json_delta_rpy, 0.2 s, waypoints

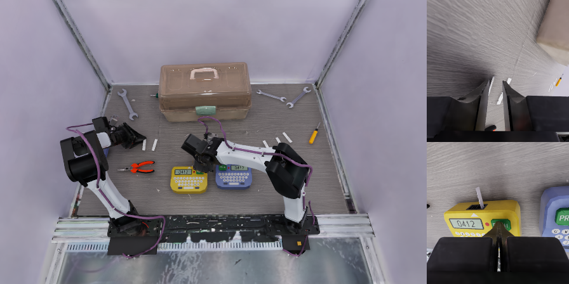R 222 52 66, 36 17 -92, -17 -96 -24, 0. L 398 337 22, 62 -42 -66, 32 -64 70, 23. Camera -171 -9 972, 50 1 -87, -1 -100 -1

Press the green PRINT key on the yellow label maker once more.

{"right": {"position": {"x": 0.3, "y": -4.0, "z": 11.6}, "rotation": {"roll": -0.9, "pitch": 0.1, "yaw": 0.5}}, "left": {"position": {"x": -11.3, "y": -2.3, "z": 13.3}, "rotation": {"roll": -0.3, "pitch": 1.0, "yaw": -1.2}, "grip": 0.26}}
